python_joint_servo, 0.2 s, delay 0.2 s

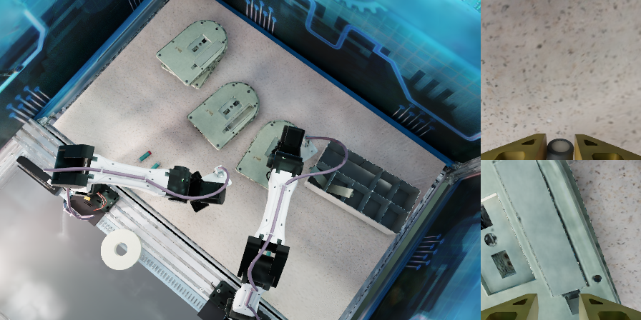R joints 22 118 97 -56 3 37, 422 -143 90, 25 5 -97, -25 -96 -11, 19. L joints -59 104 73 -48 -6 -36, 204 -5 64, 19 -10 -98, -39 -92 1, 13. Camera 138 -195 1281, 17 13 -98, 62 -79 0
right.servo_j([0.386, 2.051, 1.700, -0.975, 0.054, 0.646])
right.gripper.move(0.019)
left.servo_j([-1.034, 1.819, 1.282, -0.844, -0.104, -0.630])
left.gripper.move(0.013)

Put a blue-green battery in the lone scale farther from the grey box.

right.servo_j([0.401, 1.987, 1.653, -0.925, 0.063, 1.199])
right.gripper.move(0.021)
left.servo_j([-0.909, 1.797, 1.370, -0.889, -0.108, -0.530])
left.gripper.move(0.000)
